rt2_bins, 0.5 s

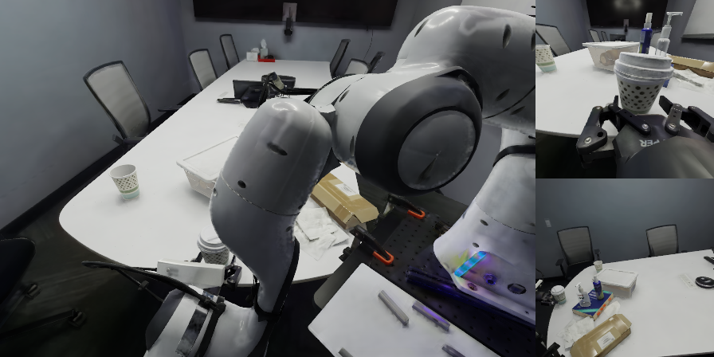R 470 328 46, 61 -75 -27, -78 -63 1, 88. Camera 90 546 607, 56 -59 -57, -71 -71 4

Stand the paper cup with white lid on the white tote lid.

0 132 123 129 130 128 128 32
